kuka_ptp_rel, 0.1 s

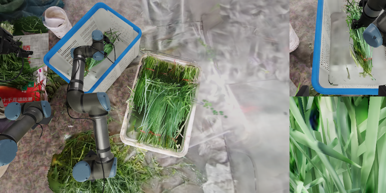R joints -47 -157 -37 -73 100 43, 704 241 171, -7 15 -99, 0 -99 -15, 70. L joints -46 -53 -109 -86 72 40, 371 356 628, 49 2 -87, 0 -100 -2, 87. Camera 398 -472 1537, 17 14 -98, 61 -79 0

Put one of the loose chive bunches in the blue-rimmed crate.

R: PTP_REL {A1 0.13, A2 -1.03, A3 -0.58, A4 1.80, A5 -0.04, A6 0.15}
R: GRIP(30.2)
